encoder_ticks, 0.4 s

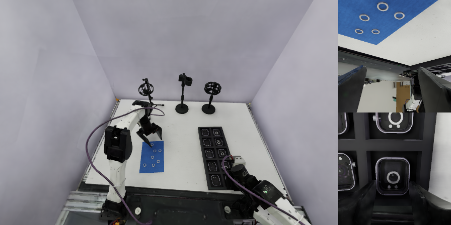R joints 29 26 19 -55 15 25, 124 -269 37, 54 0 -84, 1 -100 0, 43. L joints -14 128 113 -89 16 -51, 333 147 106, -27 -21 -94, 63 -78 0, 70. Camera -77 43 832, 66 2 -75, 0 -100 -3
2378,2346,2266,1427,2216,2337,43,1886,3499,3338,1037,2232,1466,70

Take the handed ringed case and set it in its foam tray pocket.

2372,2333,2251,1441,2220,2340,0,1886,3499,3338,1037,2232,1466,70
